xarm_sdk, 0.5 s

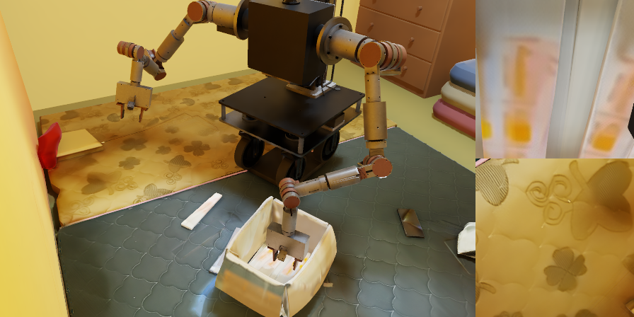R 460 -452 359, 29 -1 -96, 61 -77 20, 72. L 460 404 79, 1 0 -100, 19 -98 0, 72. Camera 1320 938 1210, -62 -55 -56, -66 75 0
right.set_servo_cartesian([459.8, -451.5, 359.3, 168.4, -12.7, 41.2])
right.set_gripper_position(850)
left.set_servo_cartesian([460.4, 404.5, 78.8, -179.9, -0.4, 11.2])
left.set_gripper_position(850)

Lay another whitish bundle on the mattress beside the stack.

right.set_gripper_position(843)
left.set_servo_cartesian([461.8, 412.4, 82.1, -179.9, -0.5, 11.6])
left.set_gripper_position(847)
